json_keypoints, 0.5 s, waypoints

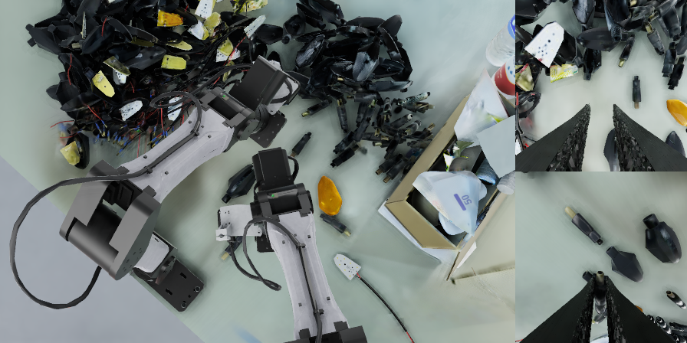R 191 76 57, -6 7 -100, 72 70 1, 16. L 346 216 77, 40 -1 -92, 3 -100 2, 33. Camera 77 6 1052, 18 15 -97, 65 -76 0
{"right": {"points": [198.6, 67.6, 176.6, 178.4, 63.5, 57.0, 204.2, 88.7, 57.2]}, "left": {"points": [298.8, 217.0, 187.6, 347.1, 189.4, 78.0, 345.7, 242.2, 76.8]}}

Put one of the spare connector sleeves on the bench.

{"right": {"points": [154.3, 51.3, 179.6, 137.8, 47.2, 60.3, 145.8, 67.4, 60.5]}, "left": {"points": [334.6, 136.4, 174.1, 360.0, 112.7, 56.4, 353.7, 163.9, 56.0]}}
